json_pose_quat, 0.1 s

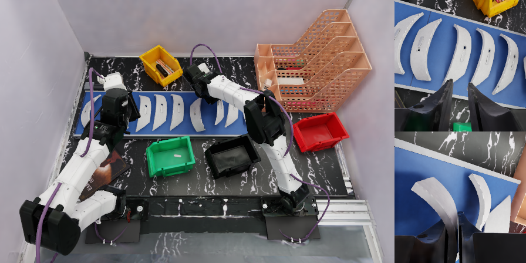R 447 -79 71, 58 -33 -74, 26 -79 56, 4. L 306 249 210, 87 7 -49, 18 -97 18, 17. Camera -203 36 946, 49 -2 -87, -2 -100 1
{"right": {"position": [0.447, -0.079, 0.071], "rotation": [0.245, 0.909, 0.215, 0.261], "gripper": 0.004}, "left": {"position": [0.306, 0.249, 0.210], "rotation": [0.032, 0.855, 0.123, 0.504], "gripper": 0.017}}

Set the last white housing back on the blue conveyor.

{"right": {"position": [0.447, -0.081, 0.065], "rotation": [0.272, 0.895, 0.237, 0.261], "gripper": 0.000}}
